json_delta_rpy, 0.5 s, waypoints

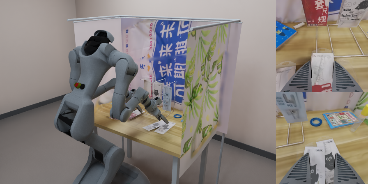R 461 -174 38, 61 -17 -77, -19 -98 6, 80. L 488 115 34, 61 2 -79, 3 -100 0, 69. Camera -992 -1146 915, 72 61 -34, 65 -76 0

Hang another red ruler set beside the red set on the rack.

{"right": {"position": {"x": -0.1, "y": 0.0, "z": -0.2}, "rotation": {"roll": 0.0, "pitch": 0.0, "yaw": 0.1}, "grip": 0.66}, "left": {"position": {"x": 6.9, "y": -10.8, "z": -6.7}, "rotation": {"roll": 0.0, "pitch": -0.5, "yaw": -0.5}, "grip": 0.54}}
